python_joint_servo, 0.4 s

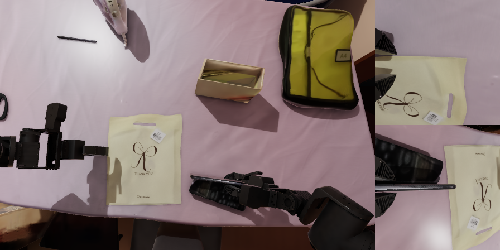R joints -97 -85 116 -149 -44 38 27, 264 -135 65, 8 57 -82, 100 -5 6, 17. L joints 62 94 47 -110 145 56 27, 319 284 45, 5 -48 -88, 9 -87 48, 30. Camera 304 29 861, 16 -2 -99, 10 -99 3
right.servo_j([-1.697, -1.482, 2.027, -2.600, -0.771, 0.660, 0.464])
right.gripper.move(0.017)
left.servo_j([1.076, 1.636, 0.824, -1.914, 2.531, 0.971, 0.478])
left.gripper.move(0.030)

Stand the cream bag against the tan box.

right.servo_j([-1.700, -1.478, 2.025, -2.593, -0.775, 0.658, 0.476])
right.gripper.move(0.030)
